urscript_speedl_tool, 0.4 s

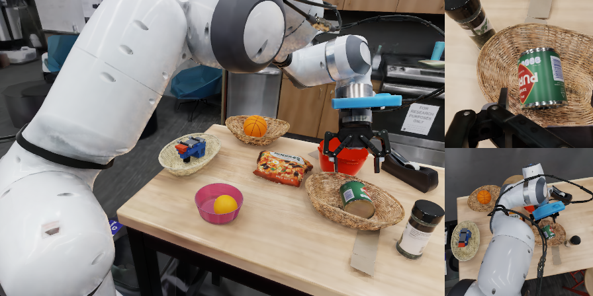R 335 381 561, -1 80 -60, -96 16 24, 88. Camera 482, 1 49 87, 100 -2 0

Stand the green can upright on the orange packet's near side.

speedl(in_tool([-0.027, 0.014, -0.004, 0.04, 0.18, -0.06]), a=5)
rq_move(1)
